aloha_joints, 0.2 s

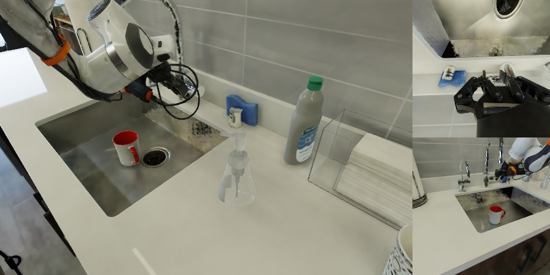R joints -1 24 3 -116 -52 174 58, 712 76 83, 57 -5 -82, 10 99 1, 41. Camera 221 -470 463, 58 53 -61, 65 -76 -4
[-0.019, 0.426, 0.060, -2.031, -0.904, 3.030, 1.020, 0.49]

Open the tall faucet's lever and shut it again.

[-0.023, 0.415, 0.060, -2.031, -0.912, 3.038, 1.002, 0.35]
